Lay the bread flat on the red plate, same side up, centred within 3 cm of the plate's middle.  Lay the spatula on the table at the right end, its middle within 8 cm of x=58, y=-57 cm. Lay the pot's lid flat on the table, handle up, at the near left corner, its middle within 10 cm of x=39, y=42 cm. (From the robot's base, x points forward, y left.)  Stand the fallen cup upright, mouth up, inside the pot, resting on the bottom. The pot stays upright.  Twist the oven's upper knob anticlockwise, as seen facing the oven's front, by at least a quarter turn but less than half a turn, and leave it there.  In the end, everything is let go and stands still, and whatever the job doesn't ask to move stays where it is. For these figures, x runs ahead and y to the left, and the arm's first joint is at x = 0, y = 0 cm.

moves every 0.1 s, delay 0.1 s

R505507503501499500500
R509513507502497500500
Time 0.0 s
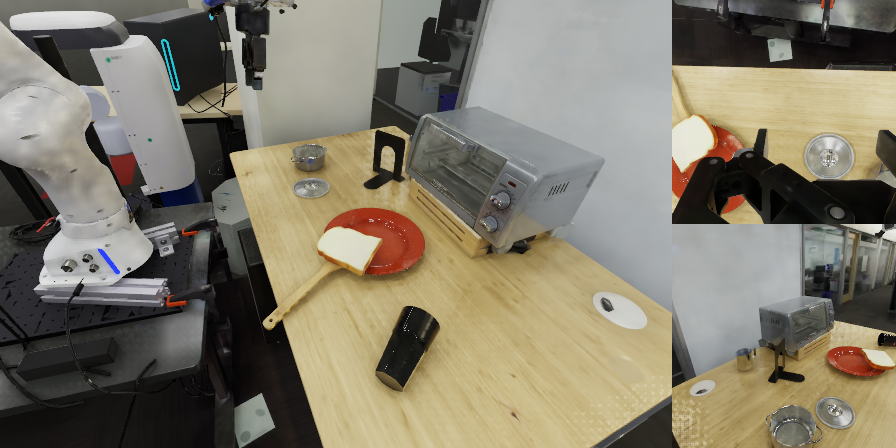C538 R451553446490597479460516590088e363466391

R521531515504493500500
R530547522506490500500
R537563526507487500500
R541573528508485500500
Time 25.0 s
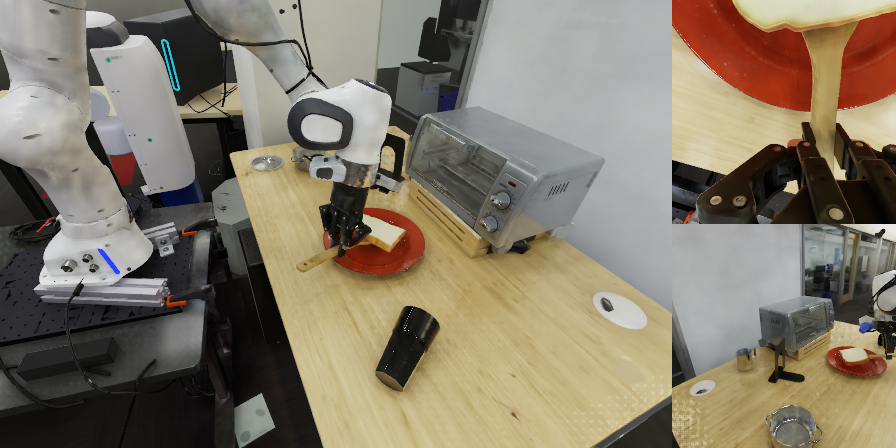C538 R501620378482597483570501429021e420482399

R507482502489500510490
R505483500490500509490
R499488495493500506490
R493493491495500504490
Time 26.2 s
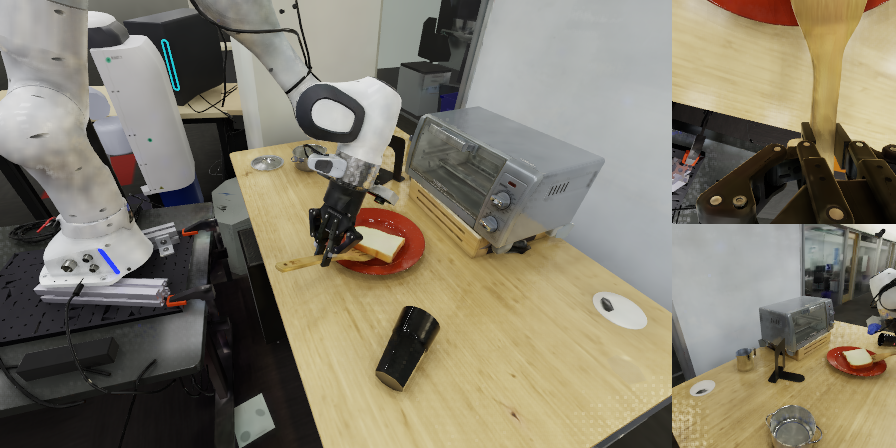C538 R491613362467589468568499427021e418481399

R463488480507498494490
R464483479509497493490
R469482485510497492490
R474483491510497493490
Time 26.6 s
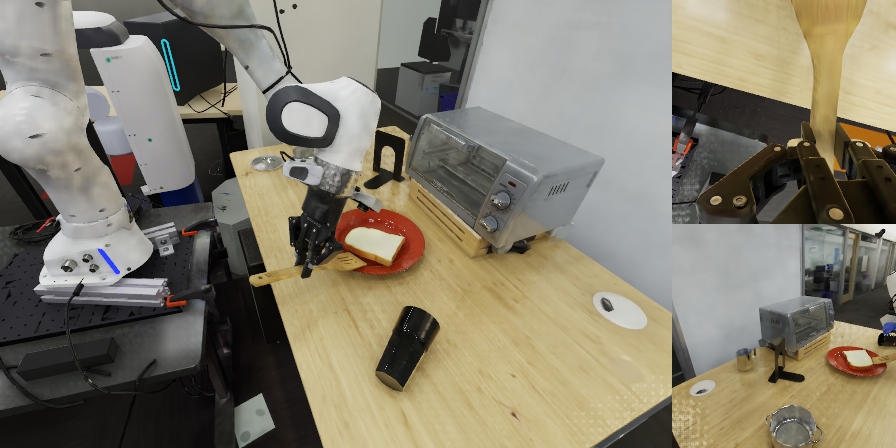C538 R482611353469590469568498426021e412476394

R483488501509497494490
R490493507507496495490
R495498509505496496490
R497500509504496497490
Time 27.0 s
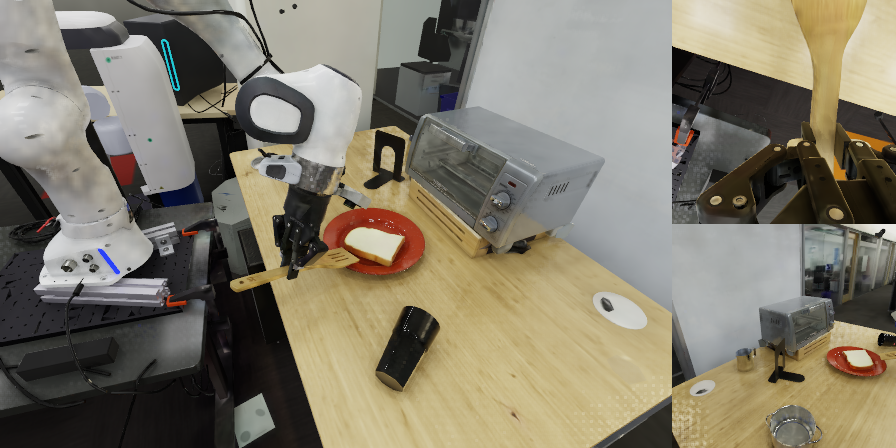C538 R477607350473593474567499426021e404472389

R498500508503496498490
R498500507503496498490
R498499507503497498490
R499498506502498499490
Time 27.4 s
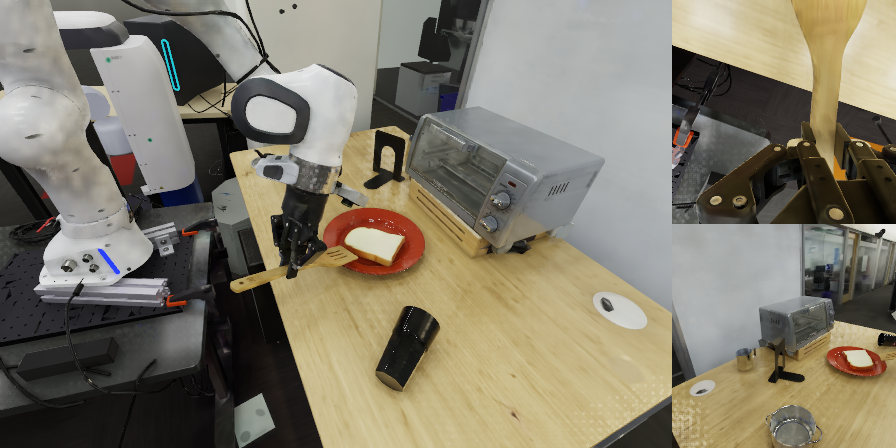C538 R477608351474593475569499427021e403471389

R499498504
R500499502
hold
hold
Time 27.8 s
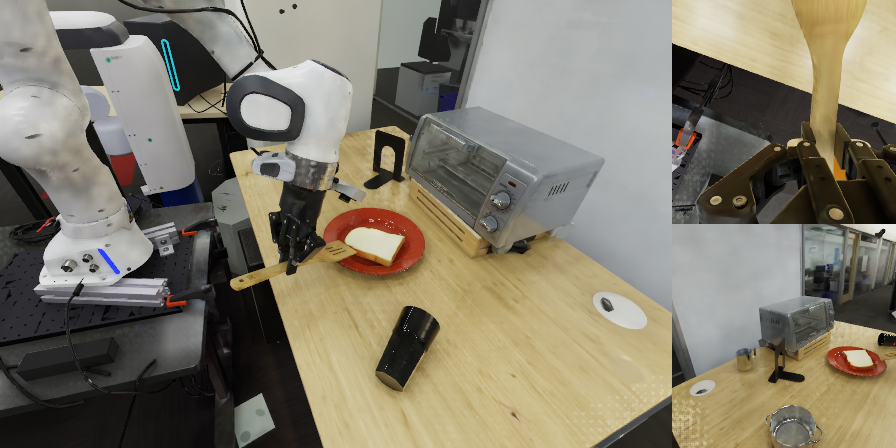C538 R476607352476594476570500429021e401471388

R500501498
R501501498
R501501498
R501501498
R501501498
R501501498
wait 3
R508500493501501499490
R515499487502501497490
R534497471506503492490
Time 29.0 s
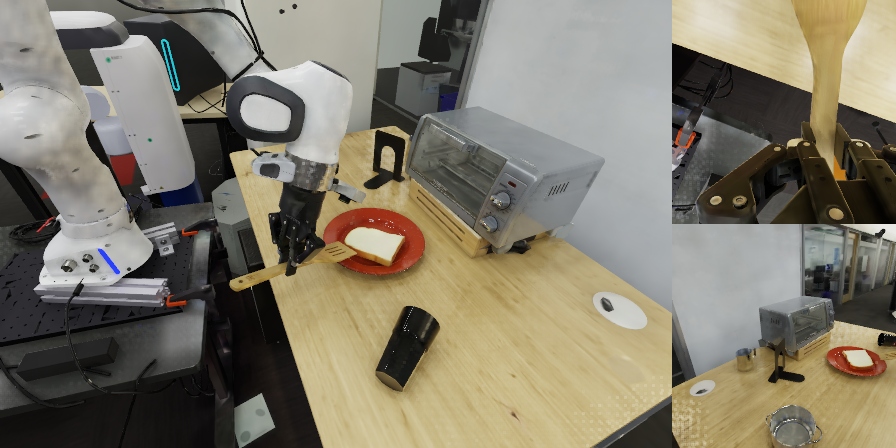C538 R477607351476594476570500428021e402471388

R549497458510505489490
R563499445512507486490
R570502436513508485490
R575506434512507486490
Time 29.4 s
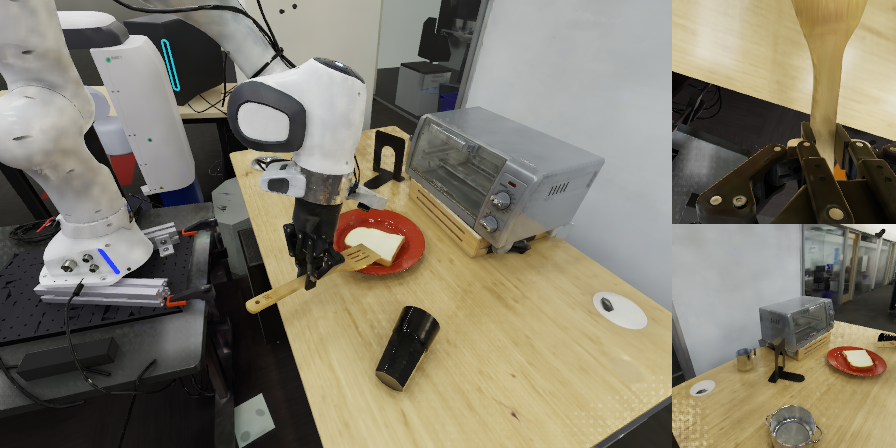C538 R488605340486598487566499425021e407474386

R578509435511507486490
R580511436509505490490
R581512437507503493490
R581513439505501497490
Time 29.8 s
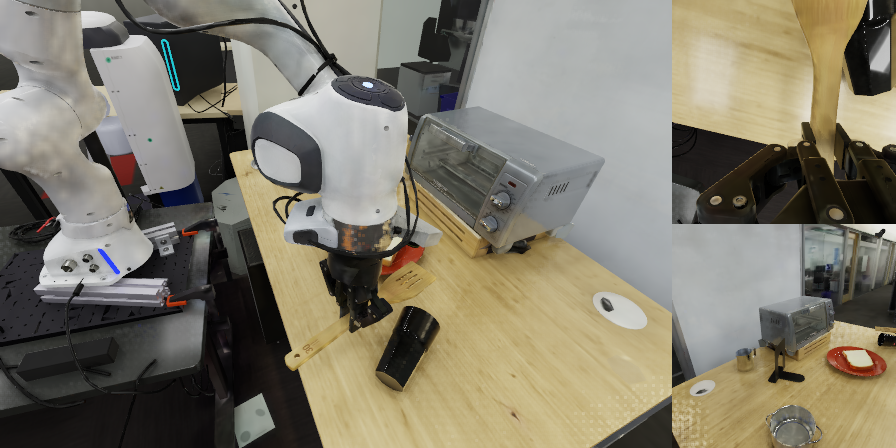C538 R508606319499600498560499420021e422483379

R582513439503500499490
R577525444
R573536448
R560550461
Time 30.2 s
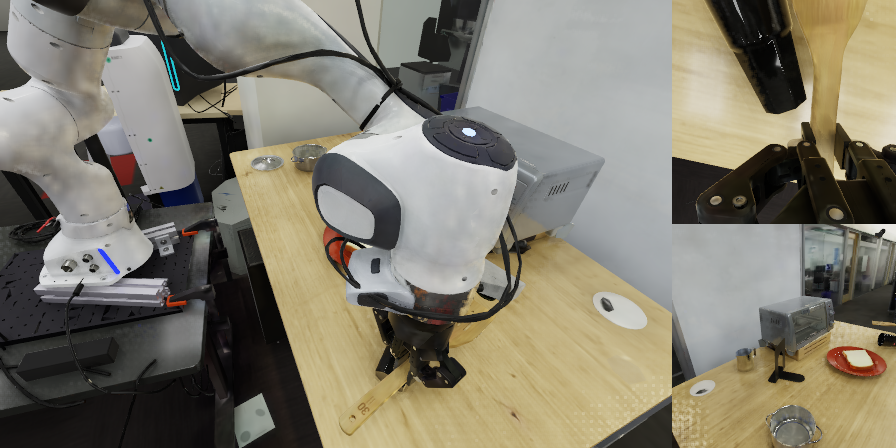C538 R526609301501600500559499419021e436501369

R550557471
R537552484
R528543494
R521529501
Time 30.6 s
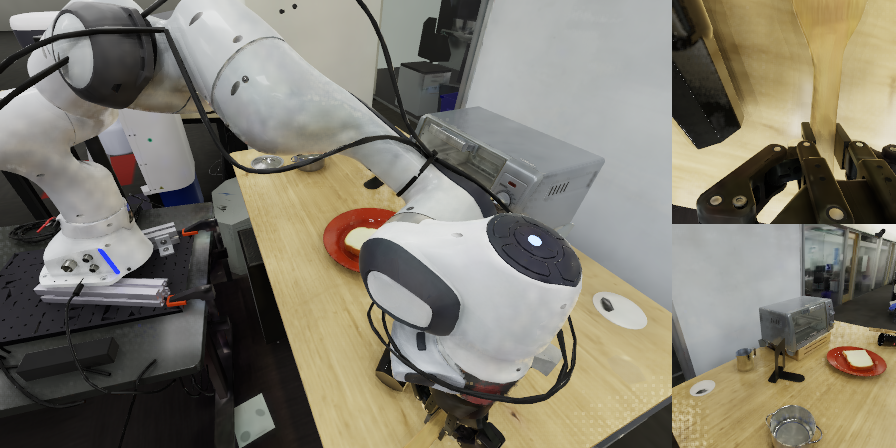C538 R536626291499600500560500420021e444522359

R517517504
R515507505
R513502505
R511499505
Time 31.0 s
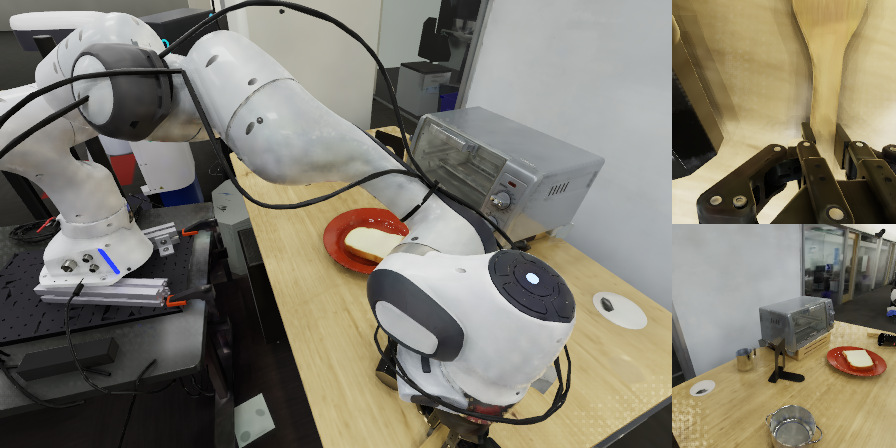C538 R538633290499600500561500421021e446530357

R510499506
R509499506
R509499506
R509499506
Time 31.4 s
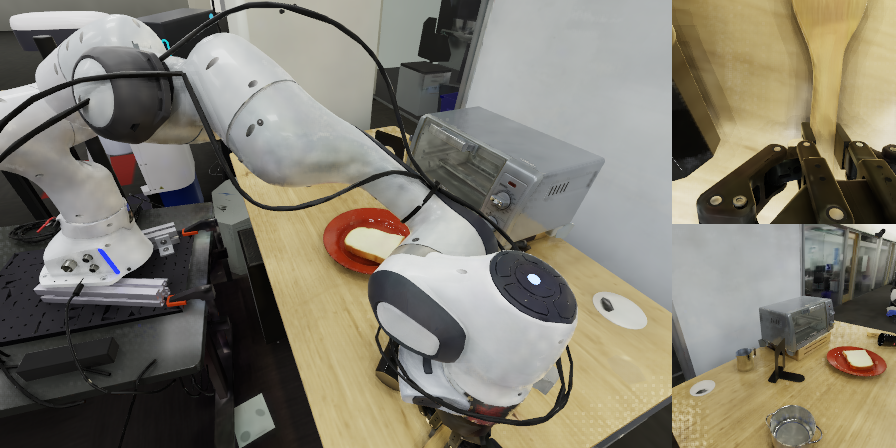C538 R539633290500600500561500421021e446530357

R507499506
R505499504
R503499502
hold
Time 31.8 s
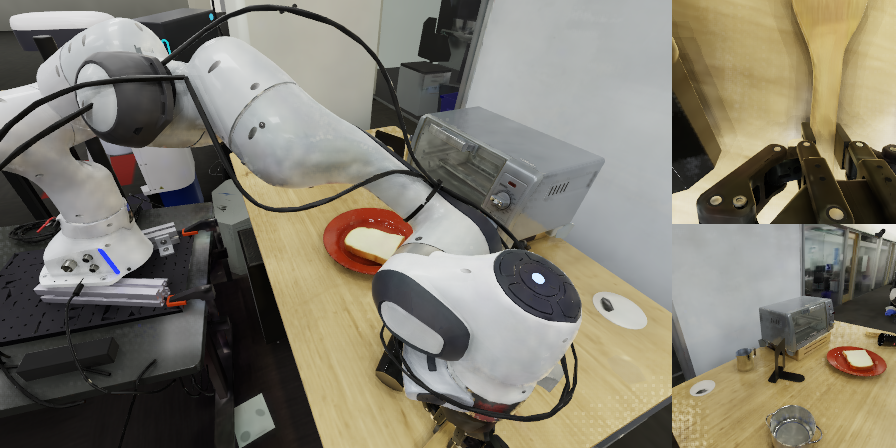C538 R541633292501600501560500420021e446531357

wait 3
R498499499
R498499499
hold
hold
R499499500500500500516
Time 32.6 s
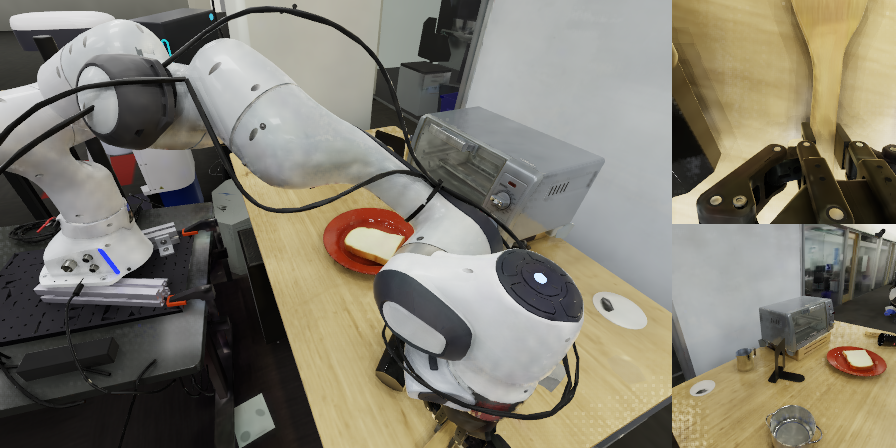C538 R541633292501600501560500420021e446532357

R499499500500500500516
R499493500500500500516
R499487500500500500508
R498472503
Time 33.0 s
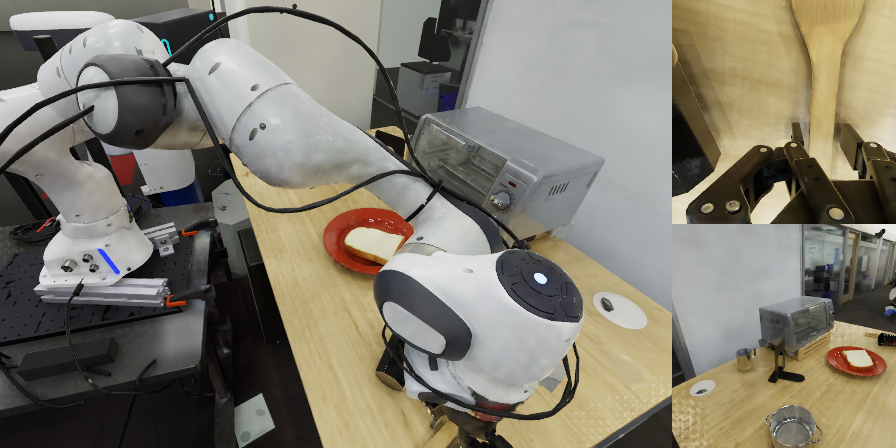C538 R541633292501600501560500420037e446532357

R498459506
R493453522495496504519
R488453538491493508519
R481461562482486516540
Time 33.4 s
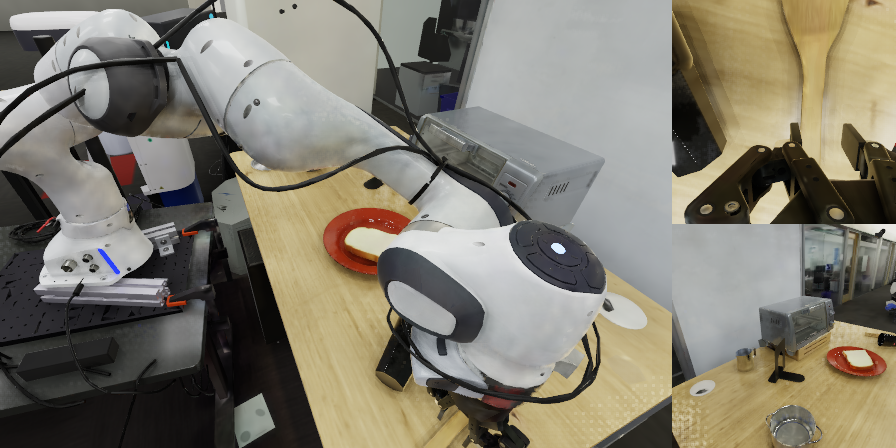C538 R543623292501600499561499421044e446527360

R476469580476482522531
R472475587474480526530
R470478585474480527520
R472482562479484521510
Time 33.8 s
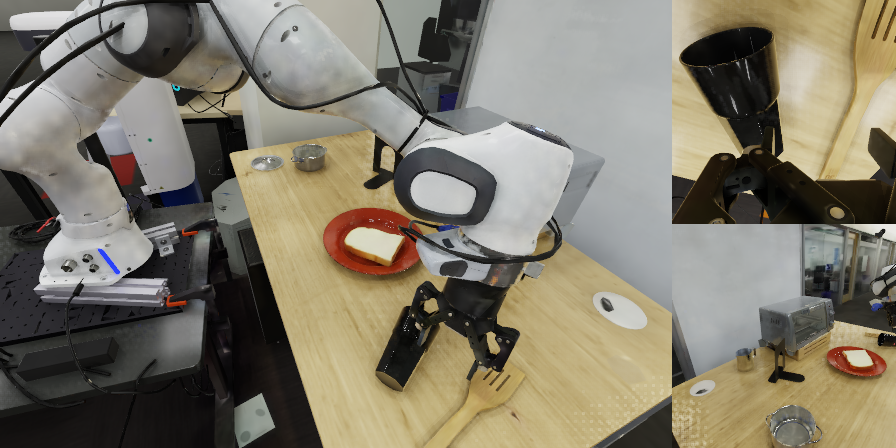C538 R541614315484596477575497433083e447517378

R476485539485489516500
R480489514491494509500
R484491498496497505500
R488493492498499502500
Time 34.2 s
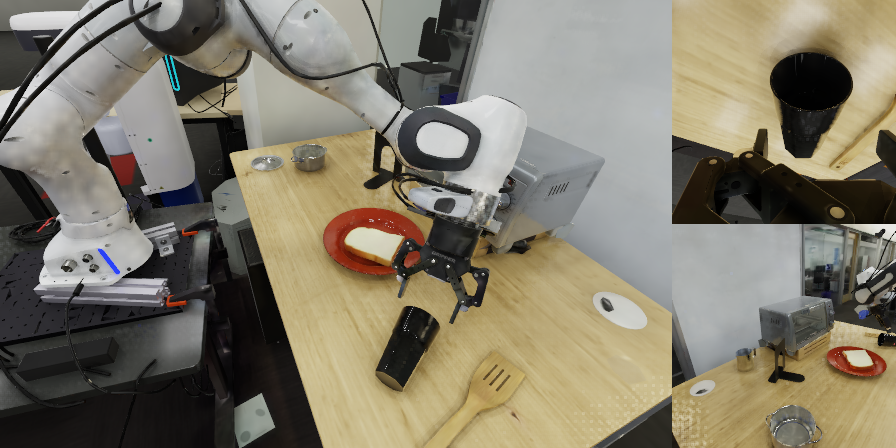C538 R537612330473588460582500443088e447515393

R490493494
R492494498
R493494500
R494495502
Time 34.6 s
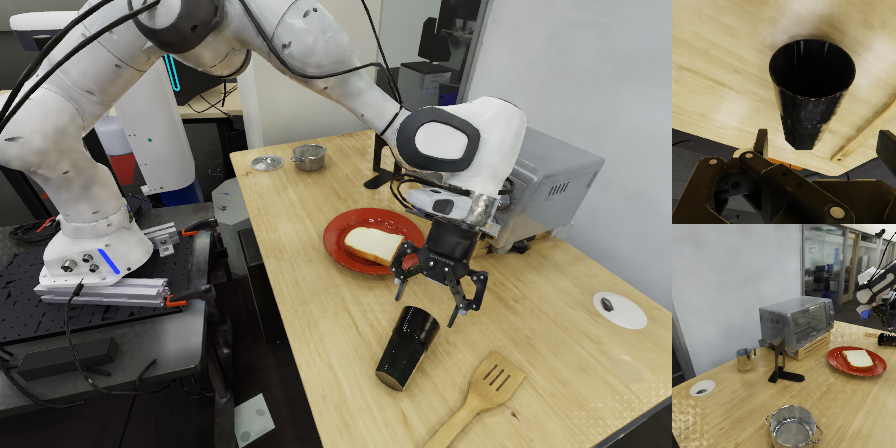C538 R535611328472587459582499442088e446514393

R496497503
R499500504
R501502503
R502503501
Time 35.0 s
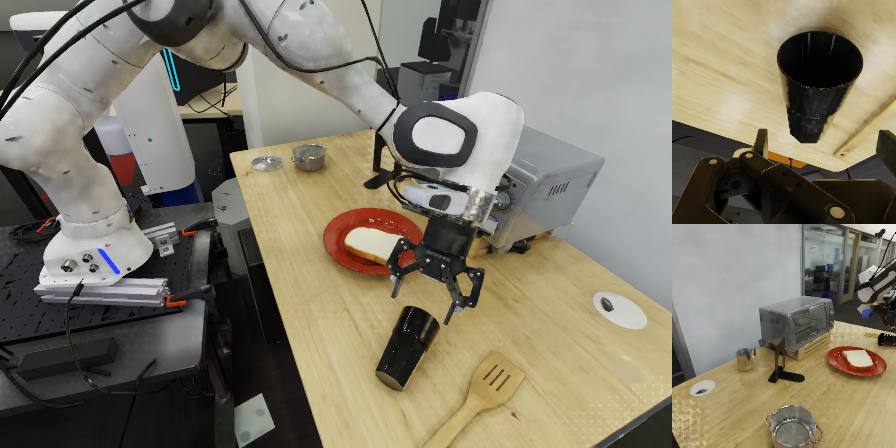C538 R533609328471586459582500443088e445512393

R503502499
R503501498
R502501498
R502500498
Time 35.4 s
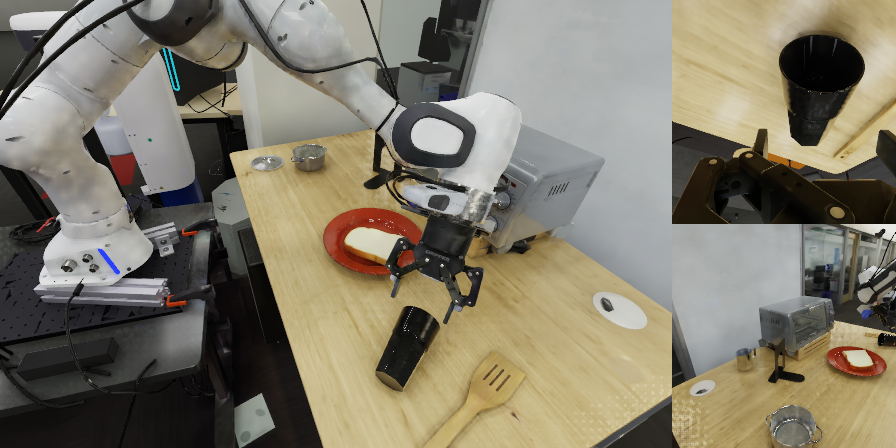C538 R534610329472587459582500443088e445512393

R501500498
R501500498
R501500498
hold
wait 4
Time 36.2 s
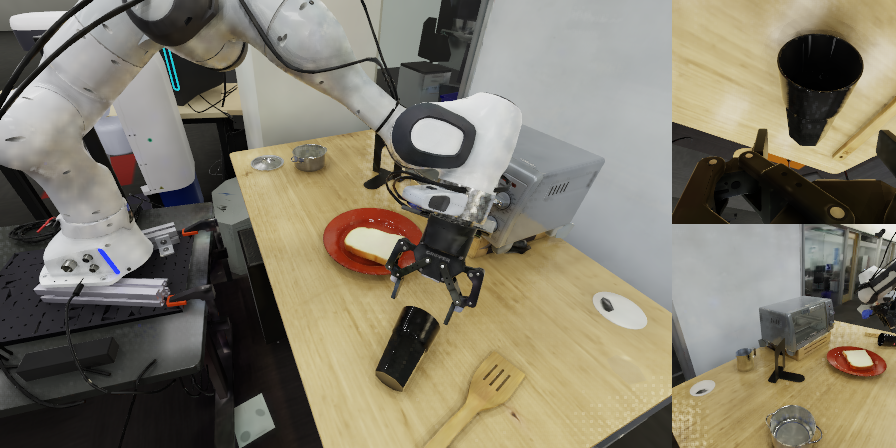C538 R534610328472587459582500443088e445512393

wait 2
R501507500
R500514499
R500527498
R499539497
R498545497
R498546498
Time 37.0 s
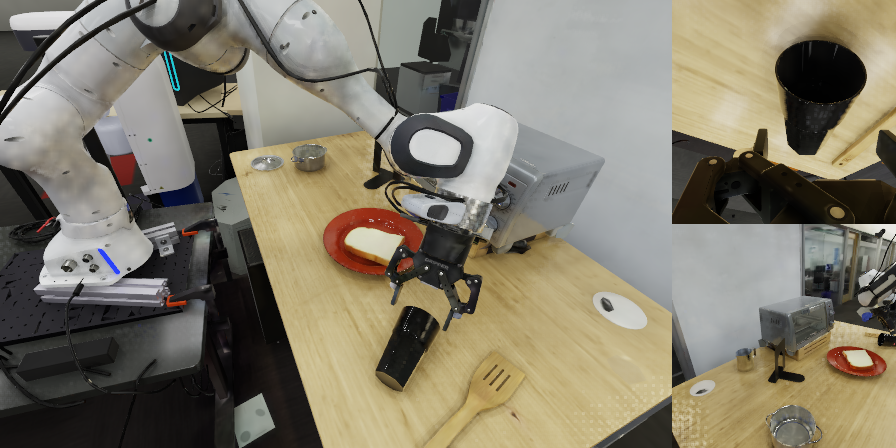C538 R534615328472587459583500444088e446514393

R499539500
R500532502
R502522503500503499500
R503516503500503498500
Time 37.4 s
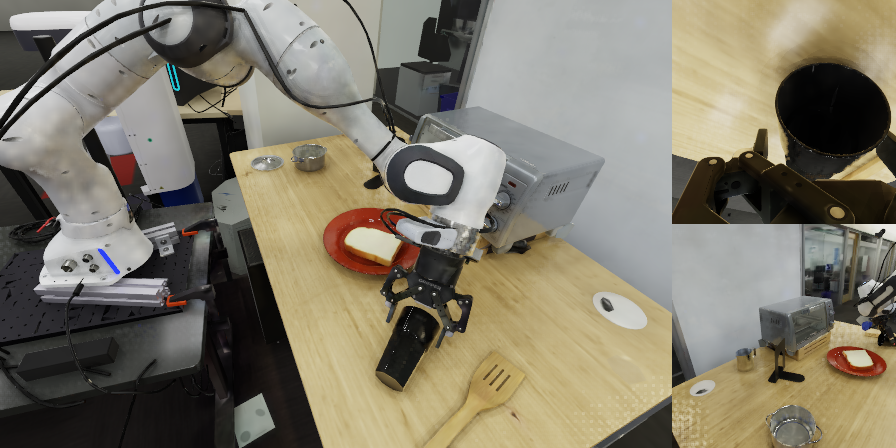C538 R533625327472586458584501446088e448519392

R503511503500504498500
R504508502500504498500
R503507502500504498500
R503506502500504498500
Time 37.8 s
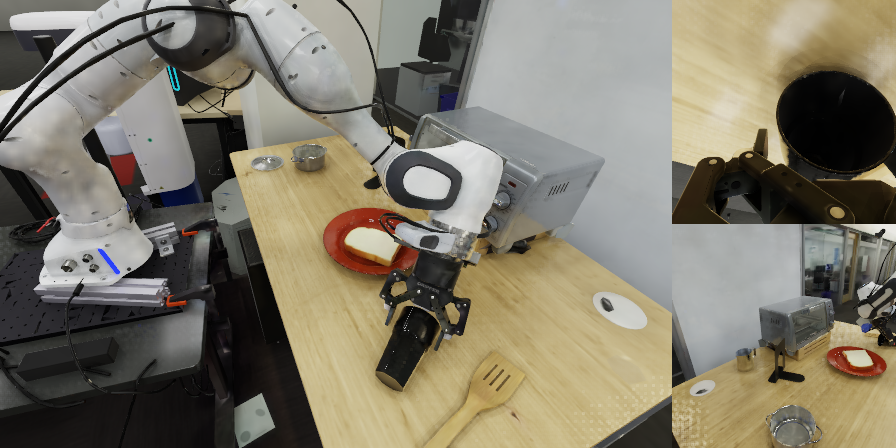C538 R533627327472586458584501446088e449520392

R503507503500504498500
R503507503500504498500
R503506502500503499500
R502504501
R501502500
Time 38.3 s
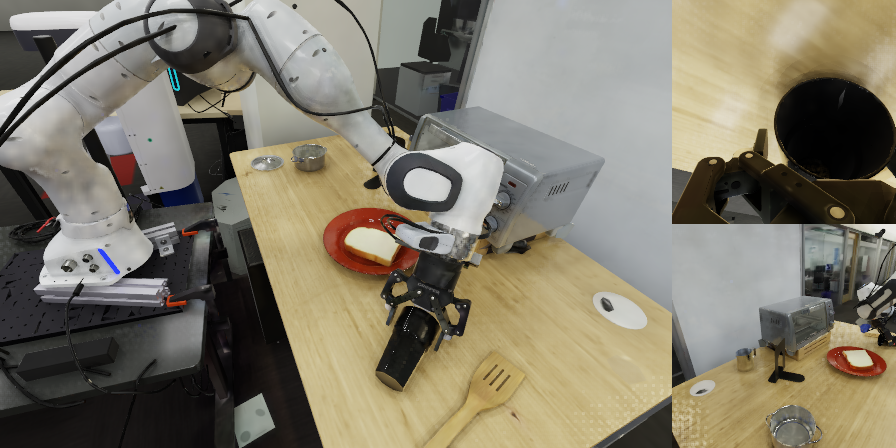C538 R533628327472586458583500444088e449521392

hold
hold
R499498501
R498498501
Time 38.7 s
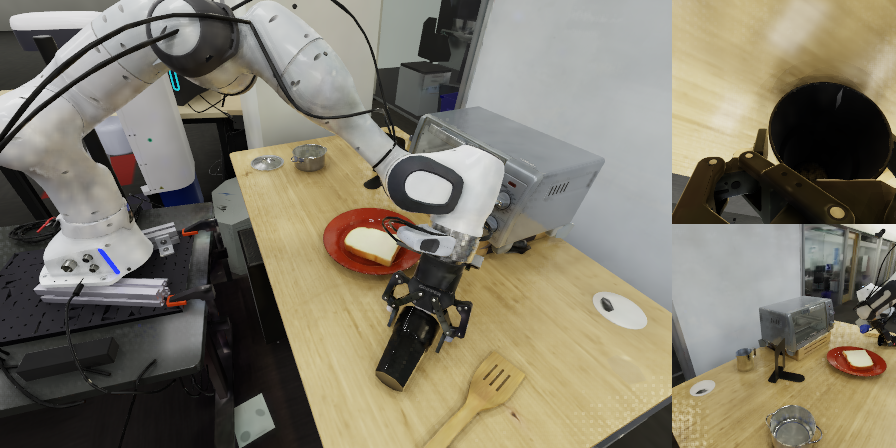C538 R534629327472587458582499443088e449522392

R498499501
R498499501
R498499501
hold
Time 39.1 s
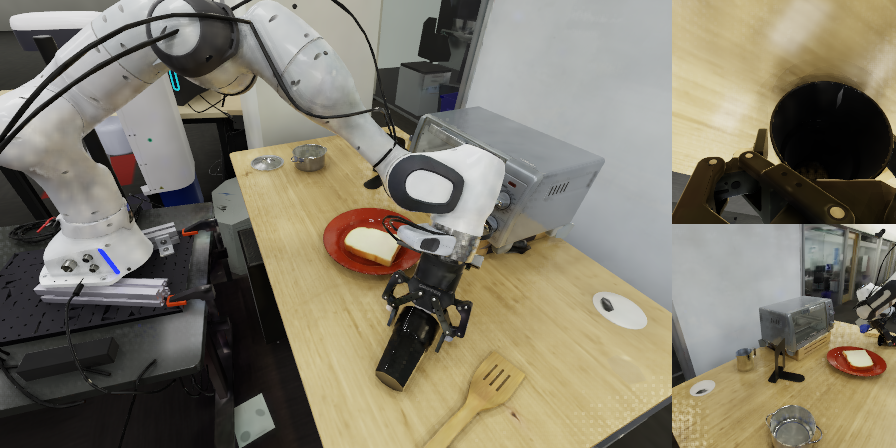C538 R534629327471586458582500443088e449522392

hold
R499499500500500500460
R499499500500499500460
R499499500500499500460
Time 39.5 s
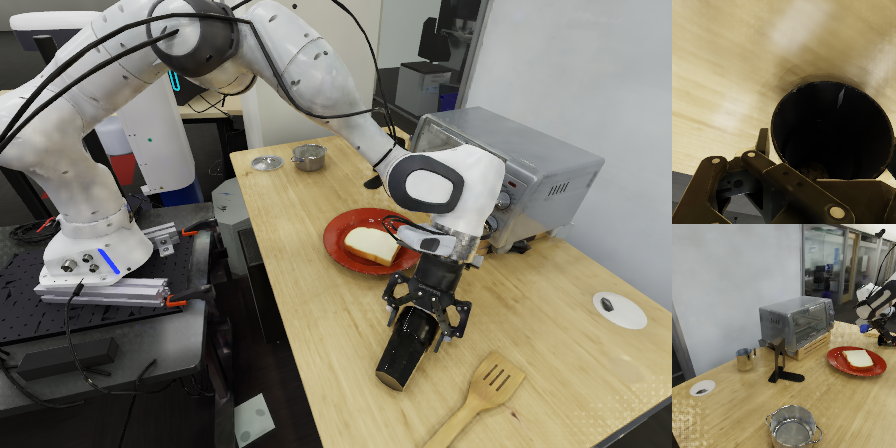C538 R533629327471586459582500443080e449522392

R499499500500499500460
R499493501500500500460
R499488501500499500460
R498470505501499500460
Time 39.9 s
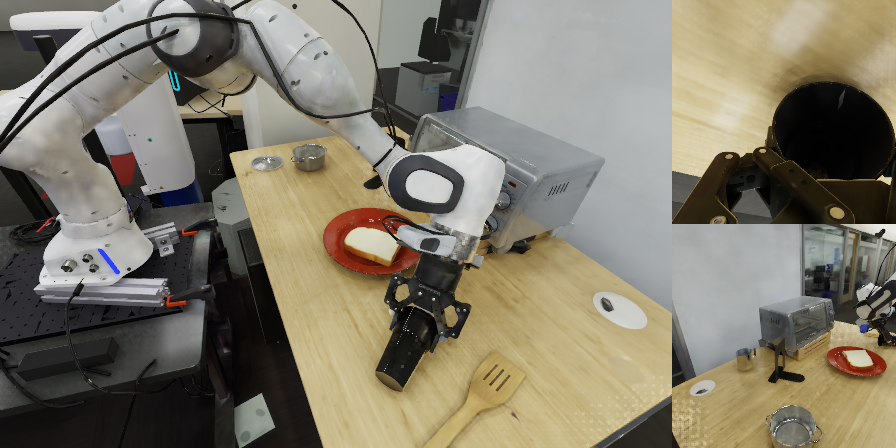C538 R534629327471586459582500443074e449521392

R496452509
R489440526503499500490
R483435540506498500490
R473444560511496499490
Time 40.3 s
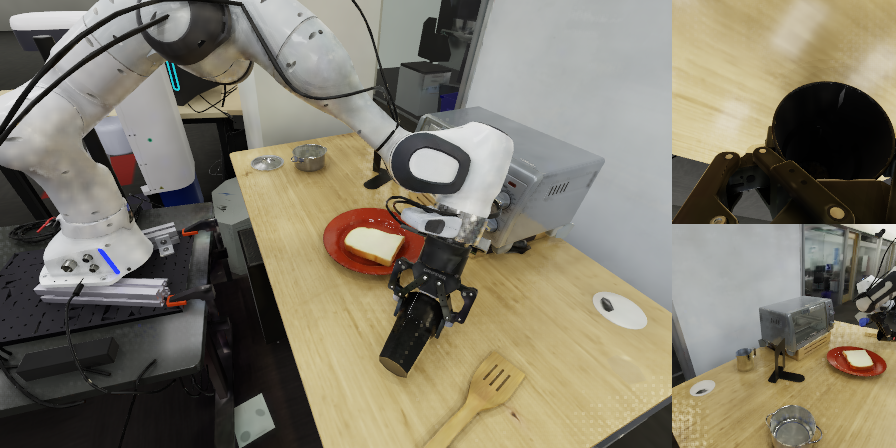C538 R535619331473588461582500442074e447516393

R465454573515495499490
R459465582520495498490
R456471587523495497490
R455473587524495495490
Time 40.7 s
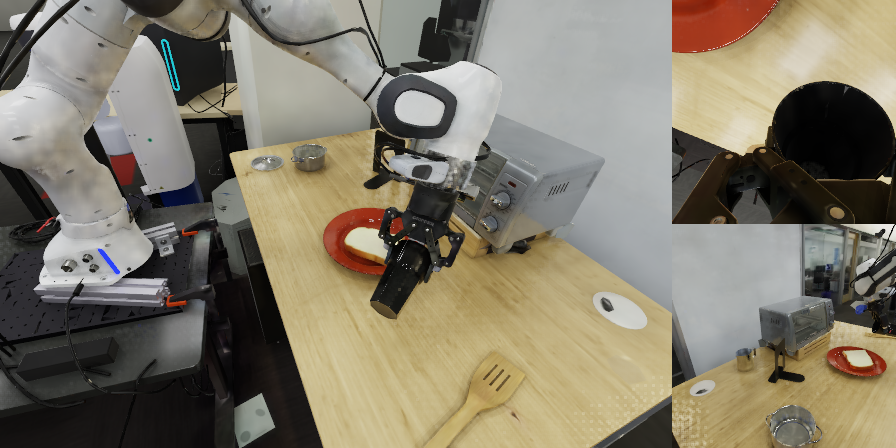C538 R531605351476593472583505445074e437500397

R456473586524494494490
R458475586524494493490
R459479586524494492490
R459484586523494491490
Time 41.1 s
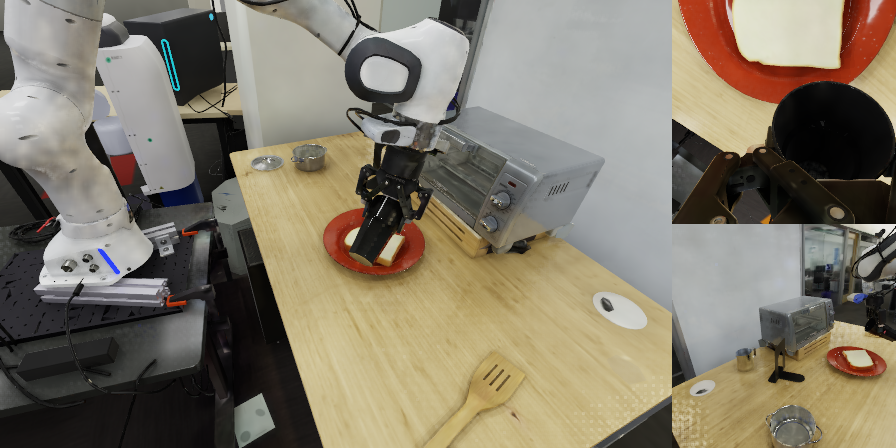C538 R522597378481598493586514451074e425486398

R460489585523495490490
R459492585522495490490
R460493584522495490490
R460493582521496489490
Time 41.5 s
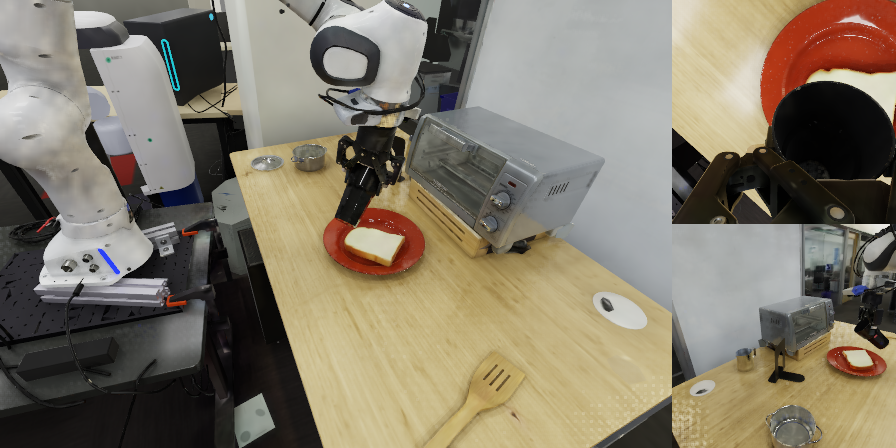C538 R514593405488598516589517459074e413477397

R461492581521496489490
R462493580520497489490
R462495579520497488490
R463498577519497488490
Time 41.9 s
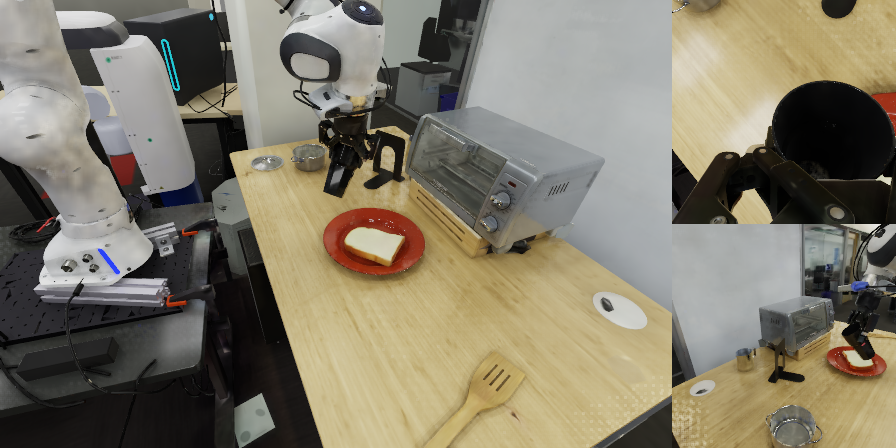C538 R505590433496593537593517466074e404472397

R464501576519497487490
R465503574518498487490
R466504573518499487490
R467505572517499487490
